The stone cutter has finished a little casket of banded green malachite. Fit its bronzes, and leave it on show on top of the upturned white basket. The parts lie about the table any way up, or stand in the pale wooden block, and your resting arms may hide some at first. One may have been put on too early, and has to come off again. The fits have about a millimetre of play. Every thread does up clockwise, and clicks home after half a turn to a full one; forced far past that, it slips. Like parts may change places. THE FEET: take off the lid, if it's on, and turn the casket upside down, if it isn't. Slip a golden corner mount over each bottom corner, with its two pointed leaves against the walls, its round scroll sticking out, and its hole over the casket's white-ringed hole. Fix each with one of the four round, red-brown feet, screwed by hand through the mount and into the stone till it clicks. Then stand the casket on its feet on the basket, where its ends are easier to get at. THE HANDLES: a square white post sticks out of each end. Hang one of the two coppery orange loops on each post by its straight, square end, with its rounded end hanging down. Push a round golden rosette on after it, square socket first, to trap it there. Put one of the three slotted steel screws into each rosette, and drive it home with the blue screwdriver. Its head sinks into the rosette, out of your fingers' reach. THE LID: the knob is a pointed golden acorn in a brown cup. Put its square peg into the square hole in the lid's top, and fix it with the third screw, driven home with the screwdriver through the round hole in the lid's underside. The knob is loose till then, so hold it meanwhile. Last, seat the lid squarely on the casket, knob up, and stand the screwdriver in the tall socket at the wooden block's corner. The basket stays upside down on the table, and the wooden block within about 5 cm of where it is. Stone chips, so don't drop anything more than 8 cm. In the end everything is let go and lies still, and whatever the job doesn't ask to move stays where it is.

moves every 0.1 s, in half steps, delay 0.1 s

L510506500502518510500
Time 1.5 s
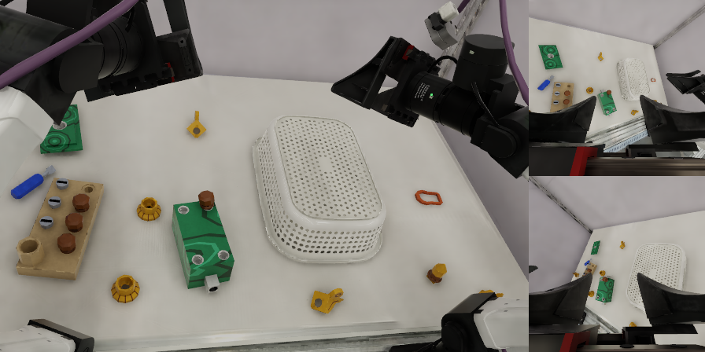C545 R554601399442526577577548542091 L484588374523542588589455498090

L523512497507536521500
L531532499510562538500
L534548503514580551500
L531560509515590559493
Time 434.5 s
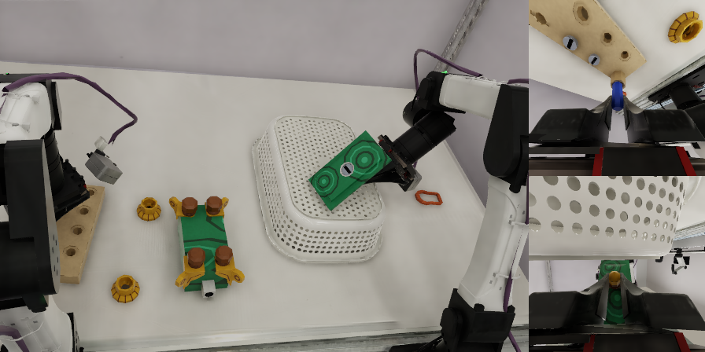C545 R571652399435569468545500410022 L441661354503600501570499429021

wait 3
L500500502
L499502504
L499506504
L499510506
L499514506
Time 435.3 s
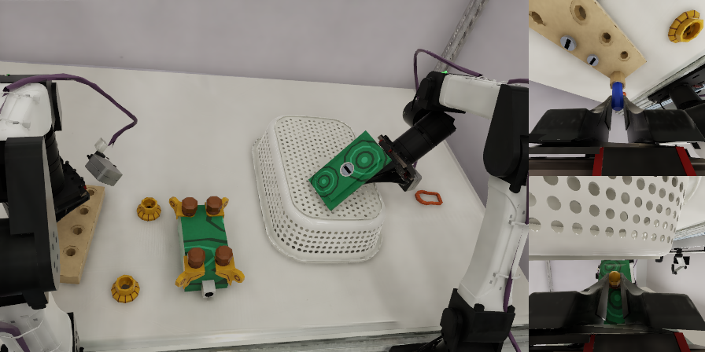C545 R571652399435569468545500410022 L441661353503600500570498429021

L499516506
L499516506
L499512504
L501508504
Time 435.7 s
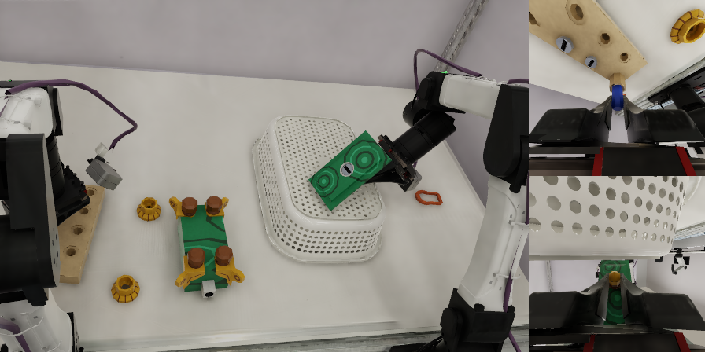C545 R571652399435569468545500410022 L441664353503600500570498429021

L502506502
hold
hold
hold
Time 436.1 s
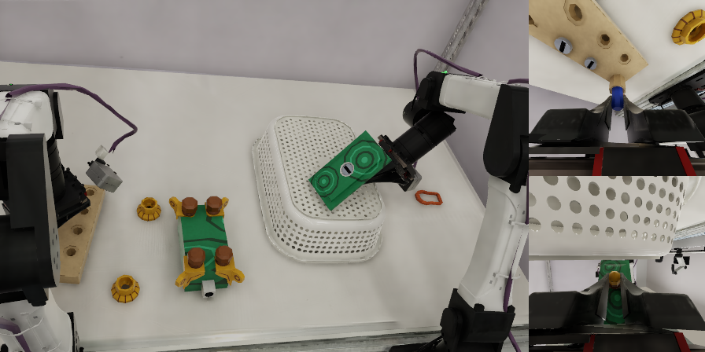C545 R571652399435569468545500410022 L441665353503600500570498429021

hold
L502500502502500500533
L502500502502500500533
L500500502502500500531
hold
L500496500
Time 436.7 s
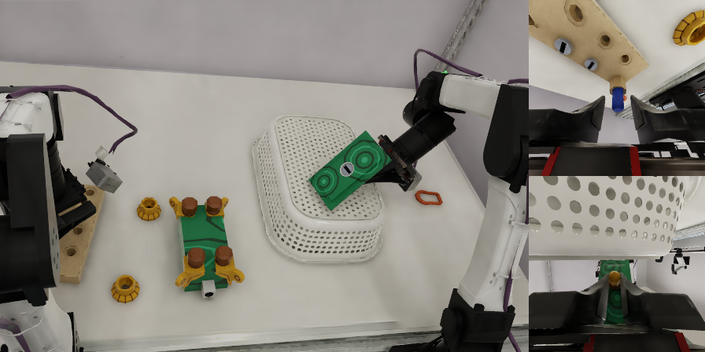C545 R571652399435569468545500410022 L441665354502600500570499429053

L502496500
L502496500
R501486494496500499490 L500496500
R502472488494498499490 L500496500
R507448497504492499490 L501488492496500497500
R511426508518488499490 L504480485494500497500
R521414546553476496490 L504460485494500497500
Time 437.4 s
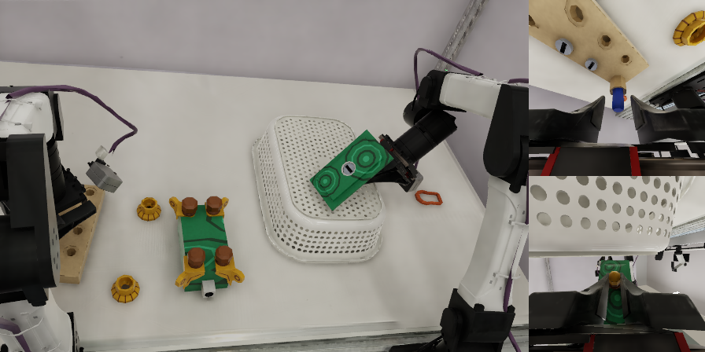C545 R572649399435568466545499411022 L441665353503600500570498429053

R532414570578466494490 L502440484494500499500
R538416595601460491490 L499428494
R544422610609458491490 L499430496498500500500
R546438621613458489490 L498446498500500500500
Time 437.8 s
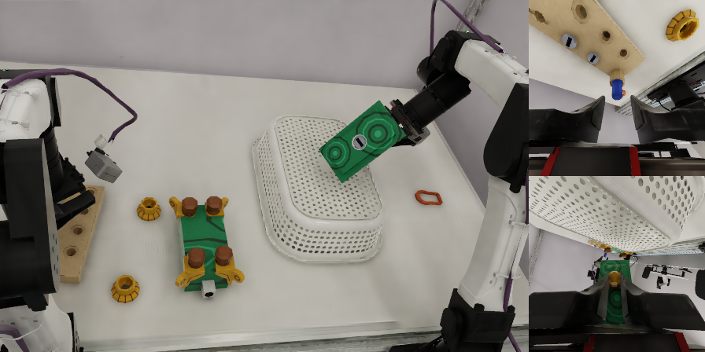C545 R574637410439578484557529423022 L441658354503600501570498429053

R546450633619458488490 L498462500500500500500
R545468643622458487490 L498476498
R543476650625460487490 L498484498
R542472656630460486490 L499490496
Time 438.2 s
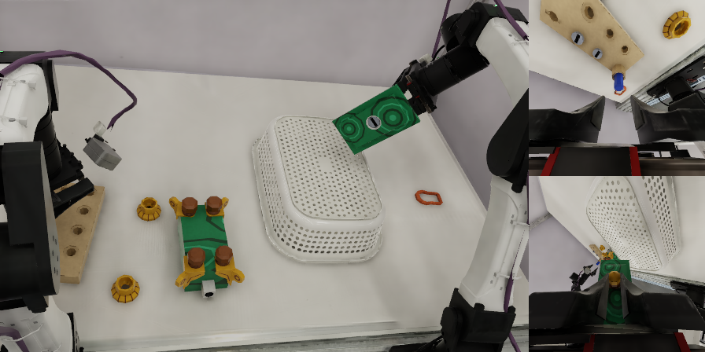C545 R580630426441579514571560462022 L441653354503600502570499429053

R542462656634460486490 L498492498
R540450648635458489490 L498492498
R536428643641456492490 L498492500
R533412639645456492490 L498494500
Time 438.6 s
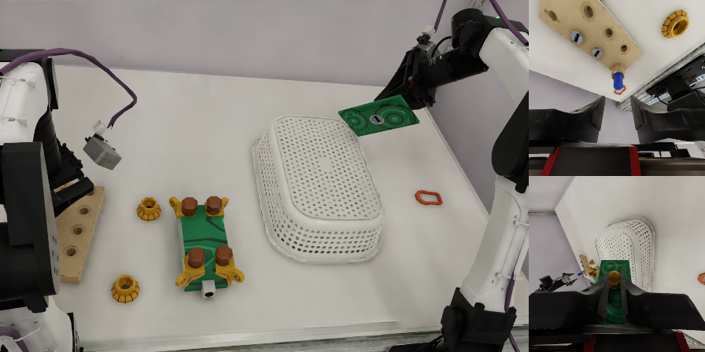C545 R585634441439571536576565499022 L441652354503600501570499429053

R529400636647456491490
R528396630647456491490
R529392626648454489490
R530396620646456488490
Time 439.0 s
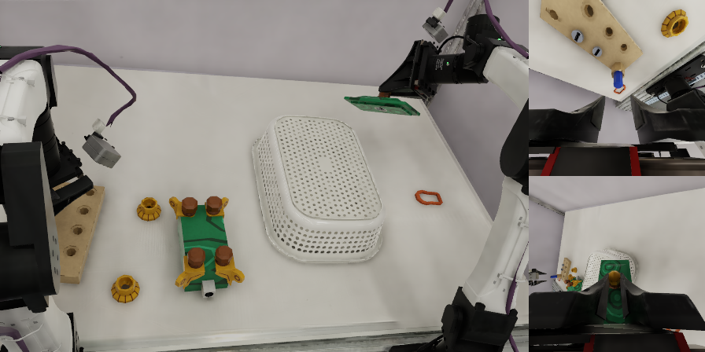C545 R590632457430545556571551548022 L441652354503600501571499429053

R532410616642458488490
R532458606624464487490
R532494594607470486490
R525534571585480489490
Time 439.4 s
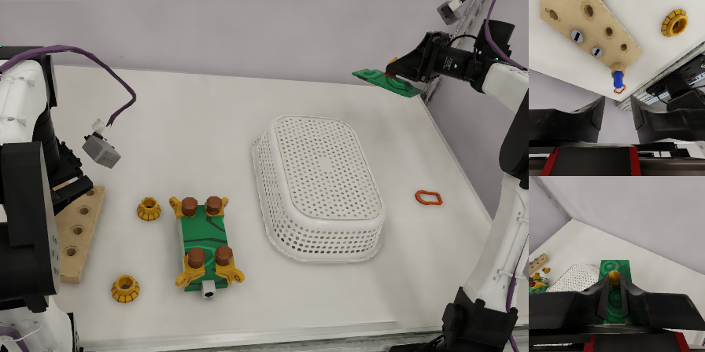C545 R595630470422520559562523575022 L440652354503600501570499429053

R522556554571488489490
R515584535552496492490
R512602528542500492490
R511600522533502493490
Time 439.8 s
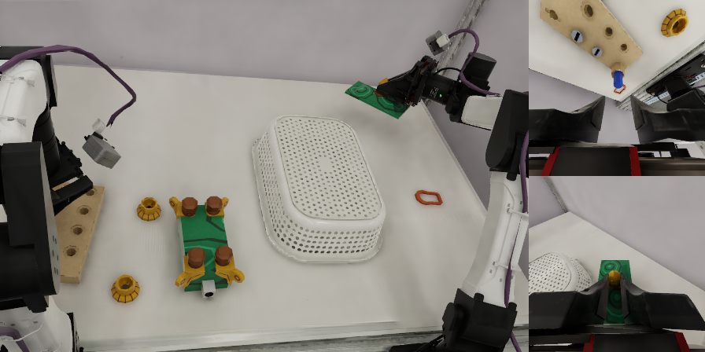C545 R596649475418511555557511582022 L440652354503600501570499429053

R511590520529502494490
R511550520527504494490
R511516520529504494490
R511486520529504494490
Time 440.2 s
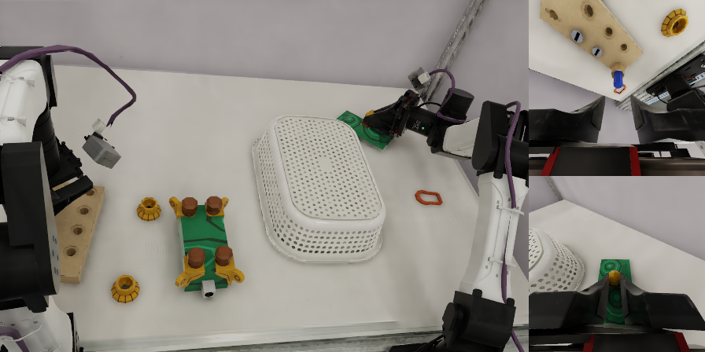C545 R596669475417511555556511582022 L440652354503600501570499429053

R511492520525504494490
R509496518521506495490
R510502516519506495490
R512500516517506497490
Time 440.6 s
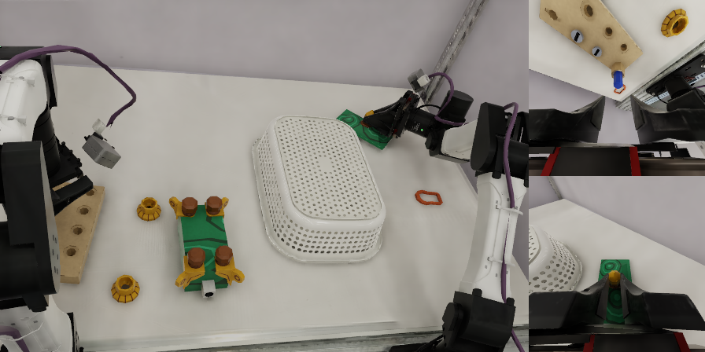C545 R596669475417510554555508583022 L440652354503600501570499429053

R512500516515506496490
R512500516515506496490
R512498516513508496490
R512498516513508496490
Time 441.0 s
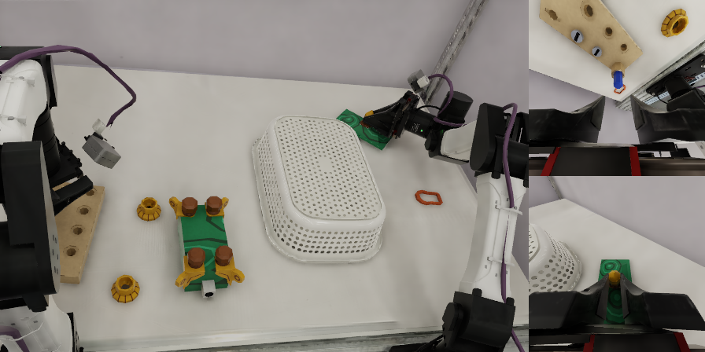C545 R596669475416509554555507583022 L440652354503600501570499429053

R512498516513508496490
R512498516513508496490
R510498514510506498490
R508498511509506497490
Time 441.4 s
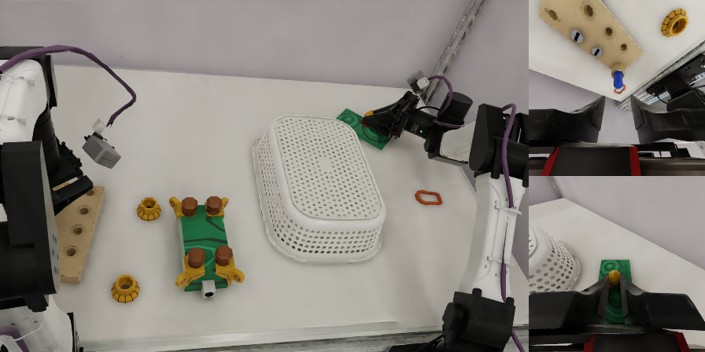C545 R596669476417508555555503583022 L440652354503600501570499429053

R509496509504504499490
R507496505
R504496503
R504496503
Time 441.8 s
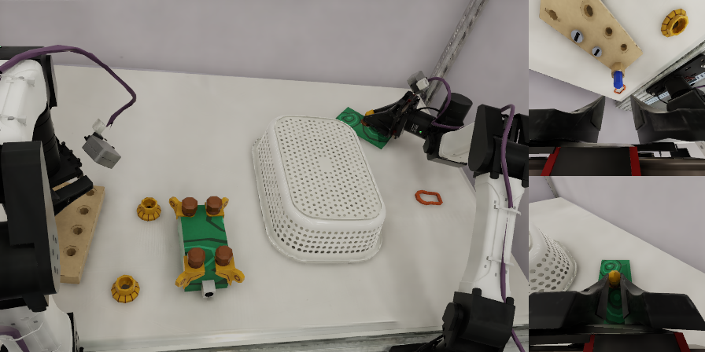C545 R597670477418507556556502583022 L440652354503600501570499429053

R504496501
R504498501
R504496501
R502496500
R502498500
hold
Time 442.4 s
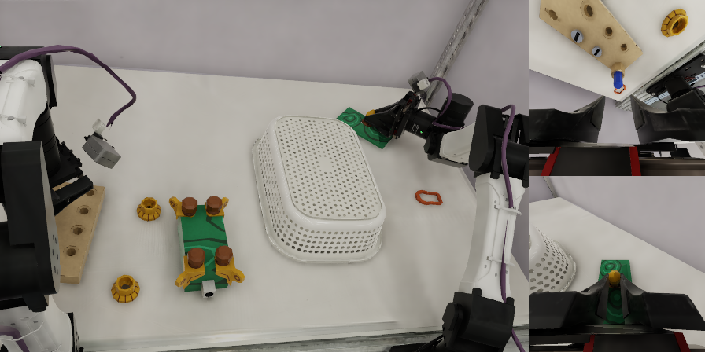C545 R598670477418507557557501582022 L440652354503600501570499429053

R496498499
R496498499
R496498499500500500533
R498498500500500500533
R498498500500500500531
R496498499
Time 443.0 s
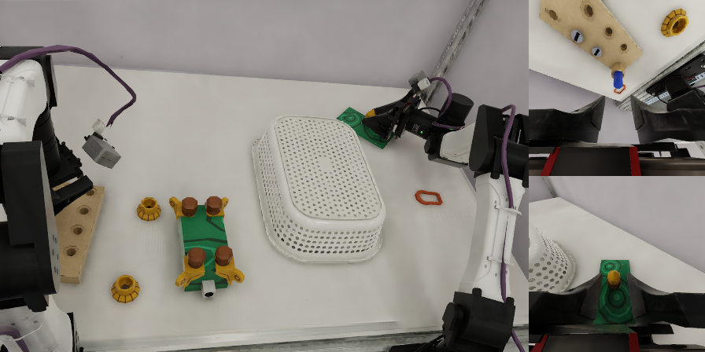C545 R598670477418508557557501582052 L440652354503600501570499429053

R496498499
R496496499
R496496499
R496498499 L517494493496482501500
R496498499 L536488487490462500500
R503496492502496500500 L575474498485440504500
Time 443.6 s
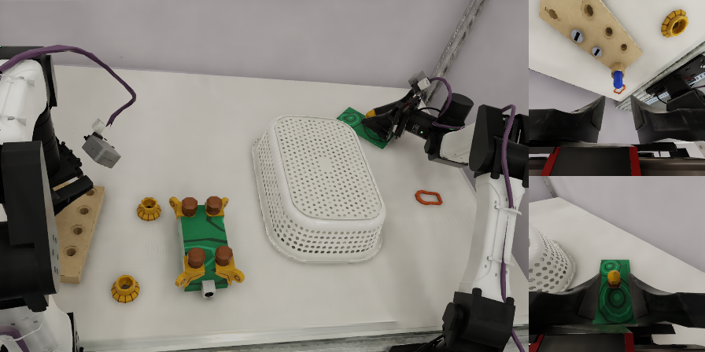C545 R598670477418508557557502582054 L441651354503600501574498433053

R511494483 L610460507479426505500
R529494470 L639464520479418507506
R549492457 L648474523477412506506
R551488457 L652496522474410508514
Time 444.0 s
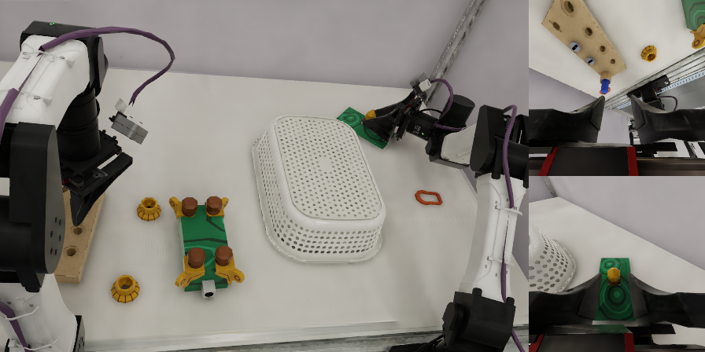C545 R600671476419508557558504582054 L457647359503600496587495451056

R545472469507498497500 L656512524474410508510
R521458481510496498500 L658522525472410508517
R500460486510494498500 L660524523472410508511
R492468489508494499500 L655524528477416506517
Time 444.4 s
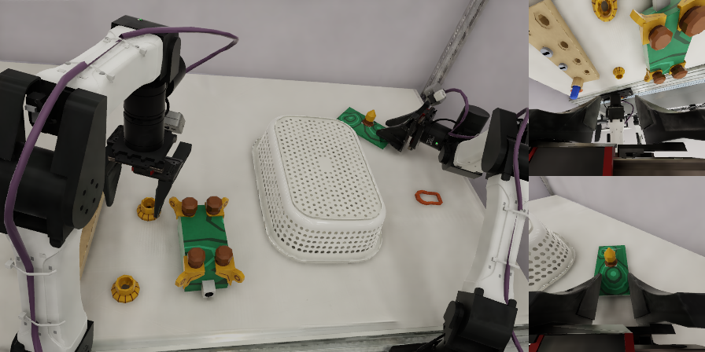C545 R608672472420509559560504580054 L483650367504599484599494490077

R492472489506494499500 L653526530479424507510
R492472489506494499500 L618534524485444506510
R491472491506494499500 L587544516489464504500
R493474493506496499500 L541540496491480505500
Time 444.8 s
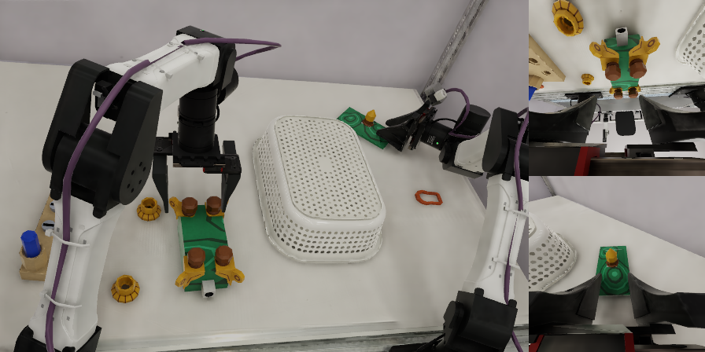C545 R607672471419509558559505581054 L501655373507597479599496515089

R494478497506496499500 L517534493495490503500
R496488497 L507522491497496504500
L504516486495498503500
R500504500 L506510489
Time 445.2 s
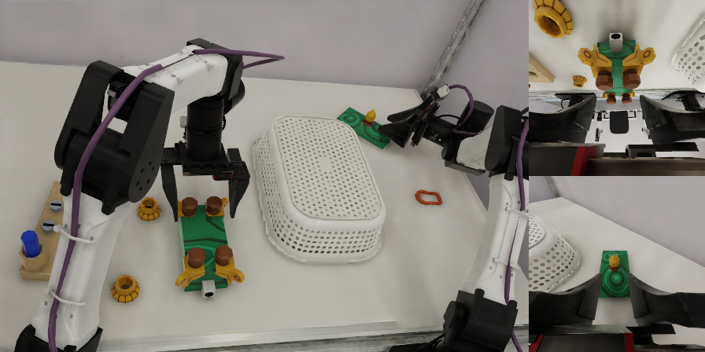C545 R607668471418507557557501582054 L504659373508597477598497520090

R500506500 L504510488
R502504500 L504510488
R502504500 L504510488
R502504500 L504508488
R500504500 L504506490
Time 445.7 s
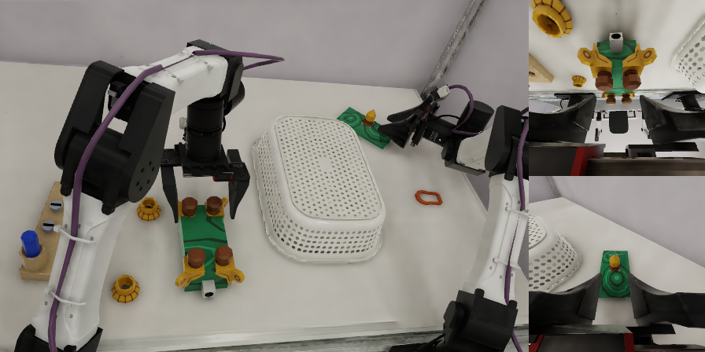C545 R607668471418507557557502582054 L504659373508597476598497521090

R500504500 L503504494
R500504500
R500504500
R500504500
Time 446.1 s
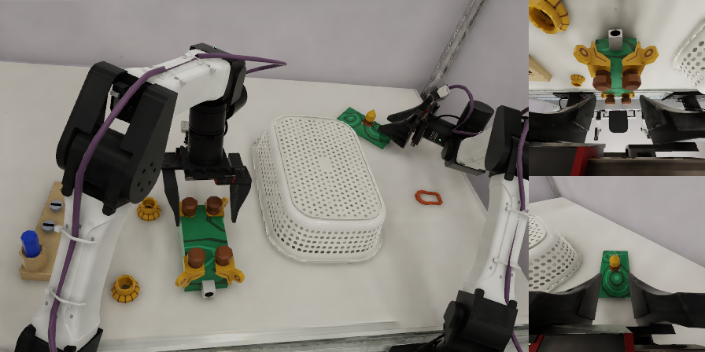C545 R607668471418507557557502582054 L505660372507597475598498521090

R500504500
R502504500 L502514500
L506528501502500500500
R500504500 L506540499
R500504500 L508544499
L508544499
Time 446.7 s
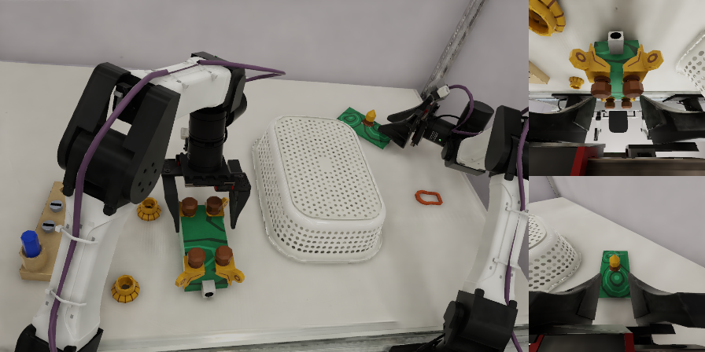C545 R607668471418507557557501582054 L505664370507596474598499521090

L506542499
L505538497
L505532497504500499500
L504520499502500498500
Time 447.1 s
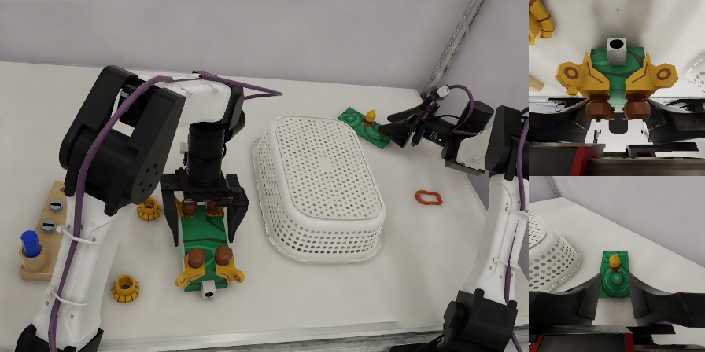C545 R607668471418507557557501582054 L505671368506596474598500521090

L502510498
hold
hold
L502496502
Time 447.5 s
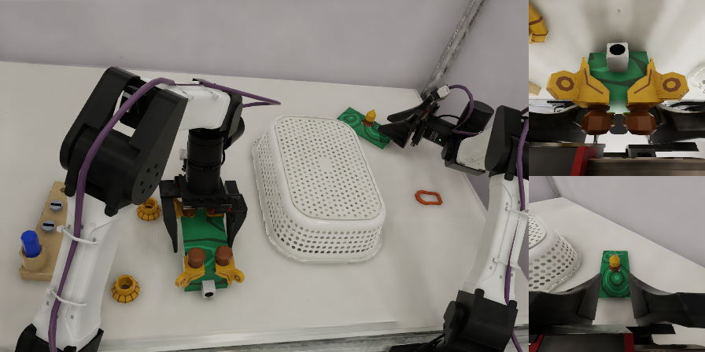C545 R607668471418507557557501582054 L505673368506596474598500521090

L502494502
L502494502
L502494500
L502494500
L502494500
L502494500
L502494500
L502494500
L500494500
L500496500
L500496500500500500460
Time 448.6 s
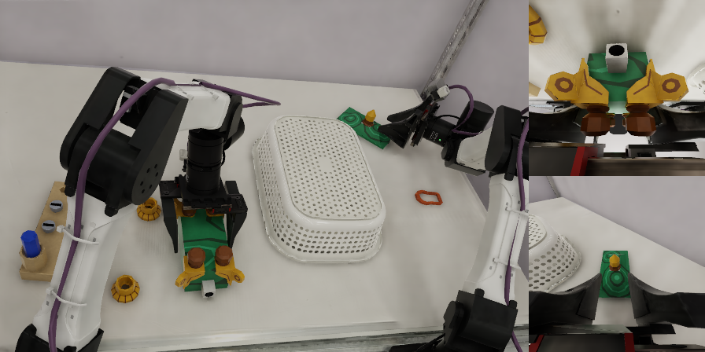C545 R607668471418507557557502582054 L506674368506596474598499521090

L500496500500500500460
L500496500500500500460
L498498502502502502460
L498498502500502502460
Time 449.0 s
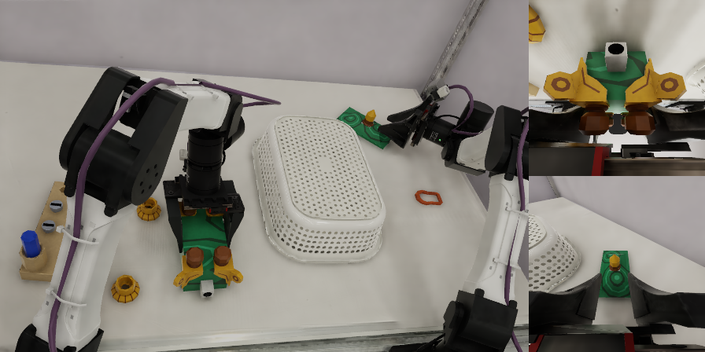C545 R607668471418507557557502582054 L506673368507596474598499522077

L498498502500502502460
R490498484494496499500
R481494469488492500500
R458468433480484501500 L497484495498502502490
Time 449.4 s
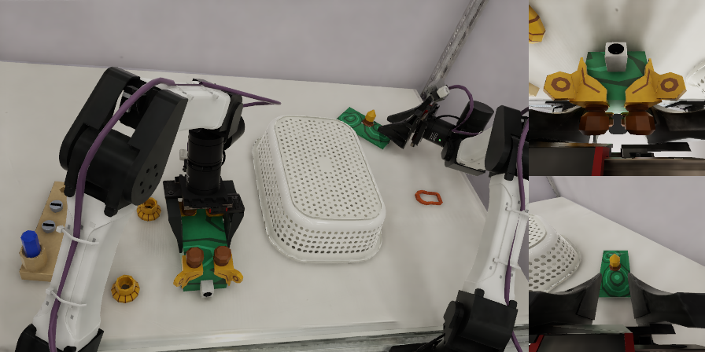C545 R607670470418508557557503582054 L506673368507596474598499522077

R440428406475478502500 L494472489495502503490
R419384382475470502500 L501448496501508496490
R405366372477464505500 L508426503504514486490
R402366365477464505500 L527412518524530463490
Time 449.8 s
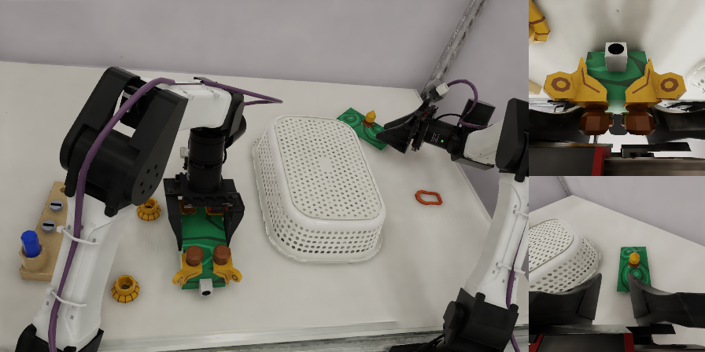C545 R599660456414516548550515585054 L506671369506597475598499520077

R405380360473464506500 L542404531540544441490
R409392356470466508500 L552402530552556425490
R409394354470466508500 L559408536560564414490
R407402354472464508505 L558420531560566412490
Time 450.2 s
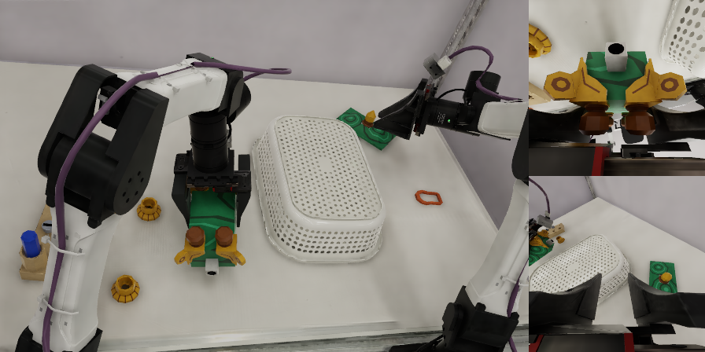C545 R586642439408520534538523589054 L511658372527596493596473495077

R403408353477464506505 L558424533561568410490
R401422355479462507513 L555422539563566409490
R399434359480462509510 L558414541567566405490
R397446356478462509517 L560406542570568402490
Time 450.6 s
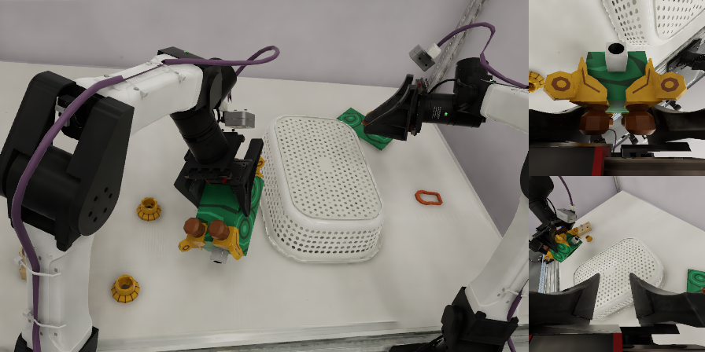C545 R572633420404524516524533591067 L515650374556583500576448462077

R395460354476464510510 L561398538572568400490
R393470354474466510516 L557396535572568400490
R394472360474468510510 L554396533572566400490
R400468391482474511512 L546402529567558407490
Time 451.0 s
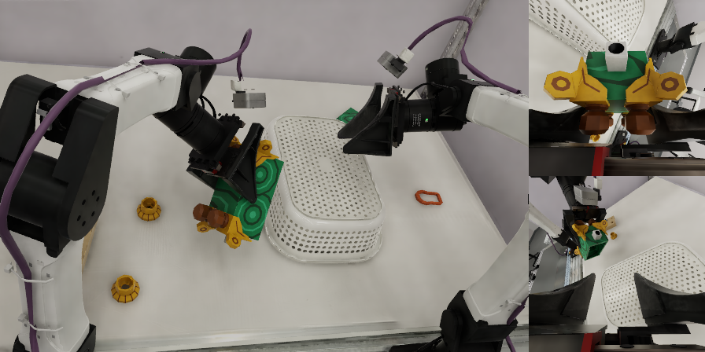C545 R557631402403524499509542590082 L520643377579561499546440435077

R405468418490480511506 L540412527558552416490
R421478449496490510500 L531434525542538436490
R430486469501496508500 L523456524526528451490
R450490482501498506500 L516462525520518463490
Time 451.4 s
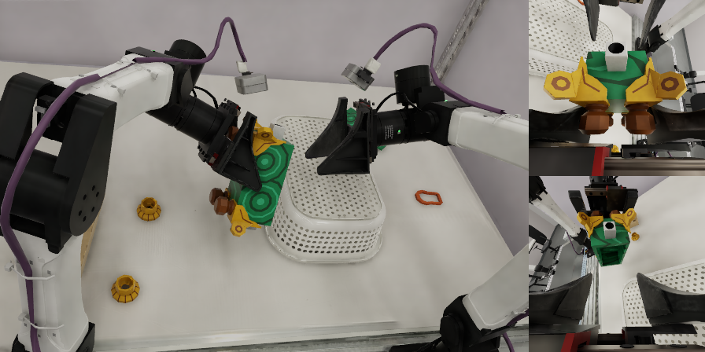C545 R542631386403521485497550587090 L523637379592539492515447417077

R466490487501496504500 L514458525517512468490
R481484493 L511452520515510470490
R491488495 L511452518515510470490
R495488495 L511452518515510470490
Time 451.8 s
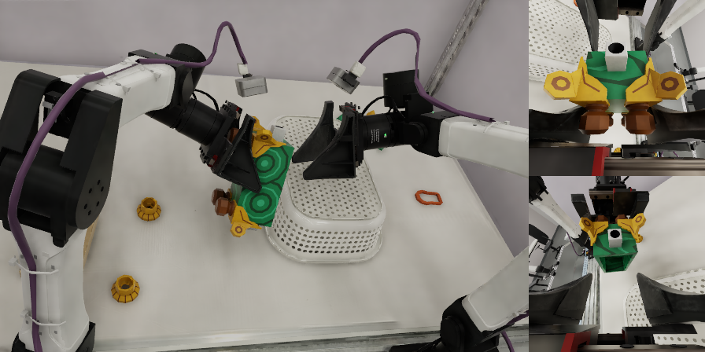C545 R539631385403521484497550587090 L524638379592537491513448416077

R495488495 L511452518513508472490
R495488495 L512456516510508473490
R495488495 L511464510508508477490
R497488495 L510474500503508482490
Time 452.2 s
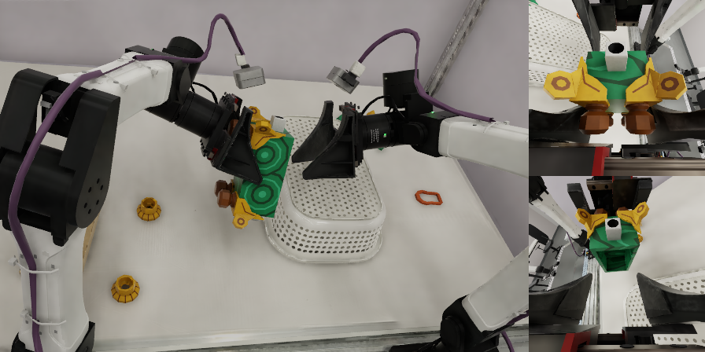C545 R538631385403521484496550587090 L524634382594533492510452413077

R497490495 L509484493500508486490
R499492496 L505488491497506491490
R501492496 L503494492497504493490
R501494496 L501498494
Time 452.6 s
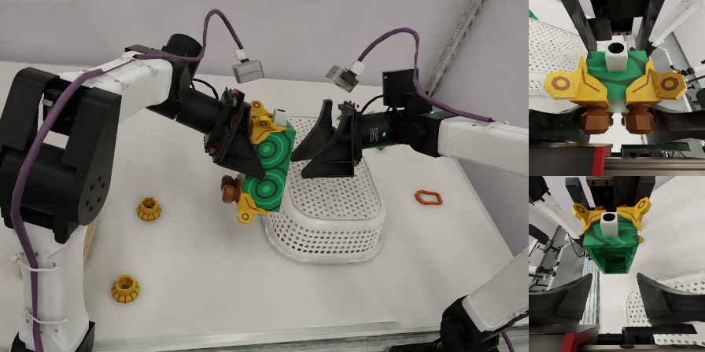C545 R538630385403520484496549587090 L525632382596526490503452412077

R501496496
hold
L498504498
L498504500
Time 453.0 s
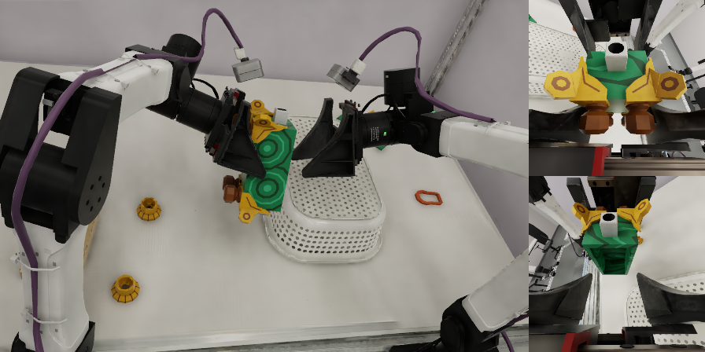C545 R538630385403520484495549587090 L525631382596525489502452412077

L498504500
L498504500
L498504500
L498504500
L498504500
R491498505502504498500 L498504500
R480494509506508499500
R469494507508510499500
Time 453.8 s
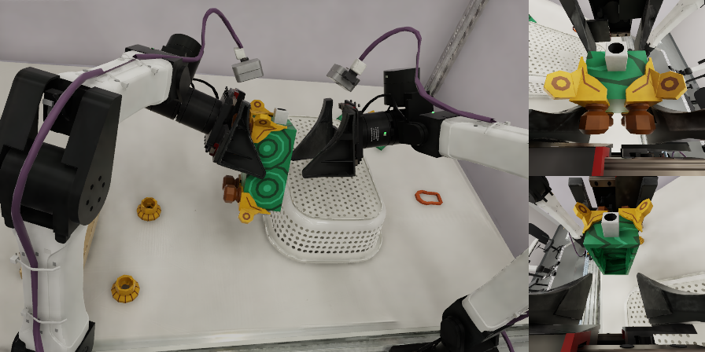C545 R537629384403519483494549587090 L525631382596525489502452412077

R460496508508510499500
R458500510506510499500
R458504512504510499500
R464512513502510498500
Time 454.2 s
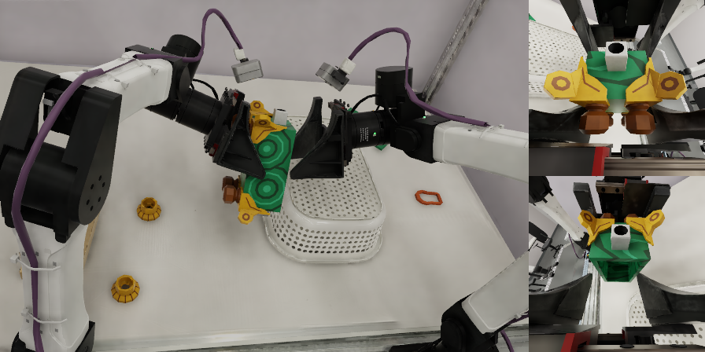C545 R532628382403519483494547588090 L525632382596525489502451413077

R466516511500508498500
R474518510499504496500
R478520509
R486516510
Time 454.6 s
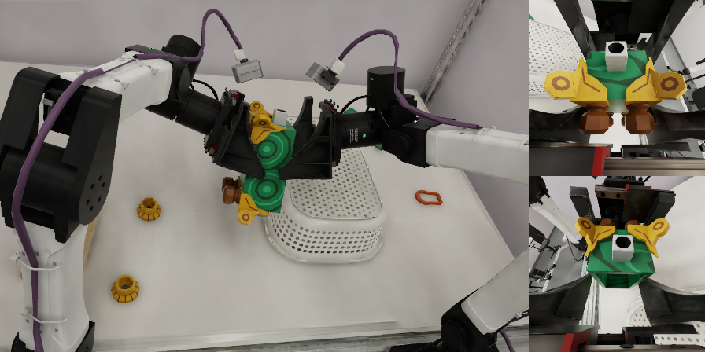C545 R528629382403519484495546589091 L525632381596525488502450413077

R490512513
R492510515
R494510515
R494510515
R494510515
R494508513
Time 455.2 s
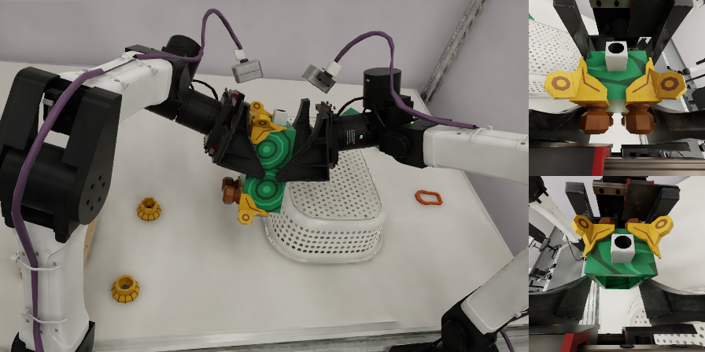C545 R527630381403520484495547588091 L525632381596525489502450413077

R496504514
R496496510
R497494508
R497492506
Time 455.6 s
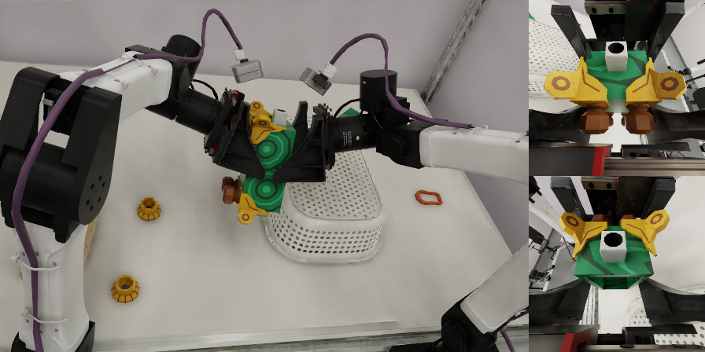C545 R527632382403521486498547588091 L525632382596525489503451413077

R497492504
R498492502
R500494500
hold
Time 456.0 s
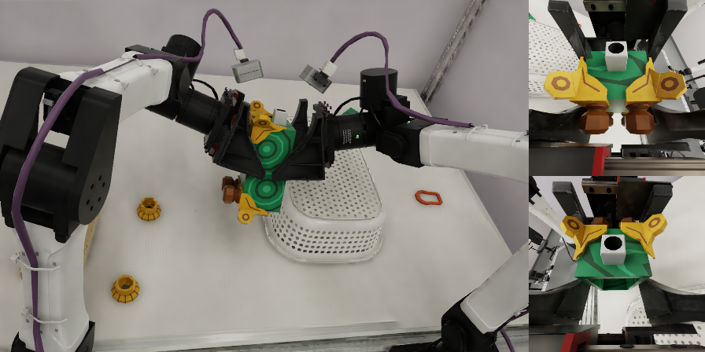C545 R526631383403521486498546589091 L525632382596525489503451413077

hold
hold
R500500498500498500460
R500500498500500500460
R500500498500500500460
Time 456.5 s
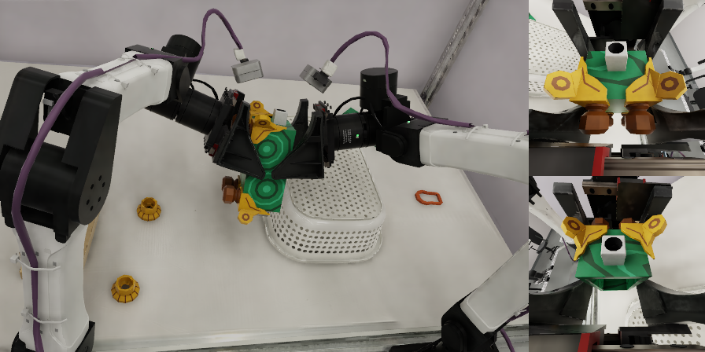C545 R526631383403521487498546589074 L525632382596525489503451413077

R500500498500498502460
R500500498500498502460
R500500498500498500460
L500500498500500500515
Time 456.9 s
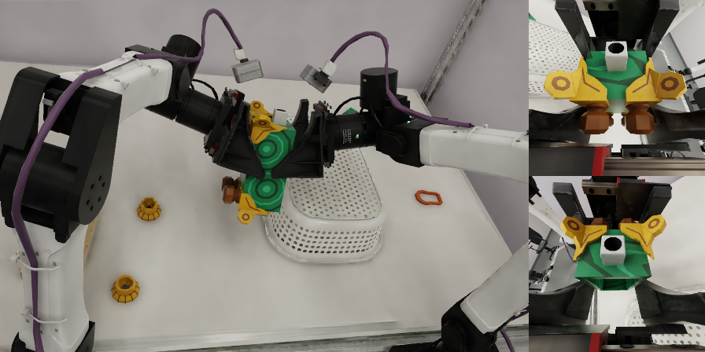C545 R526631383403521487498546589074 L525632382596525489503451413077

L500500500500500500515
L500500500500500500514
R500492500
R500484500507498505490 L499508496
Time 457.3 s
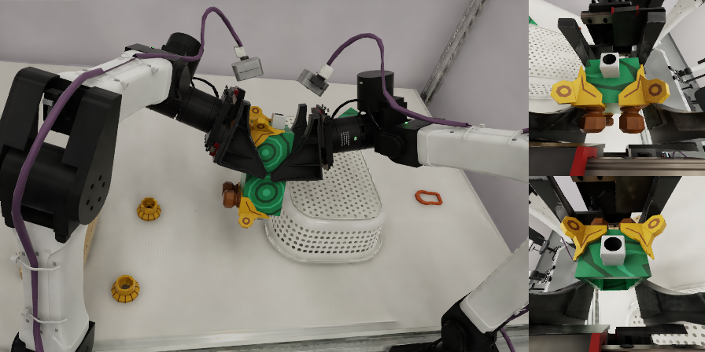C545 R527633383404523486499549587074 L525631382596524489502453412090

R498482500507498505490 L499508496
R498482500507498505490 L499506496
R500484500507498505490 L486508484495502505500
R500484500507500505490 L472508473493504505500
R500484500505500505490 L447496476491504505500
R500486502505500505490 L428486481491502503500
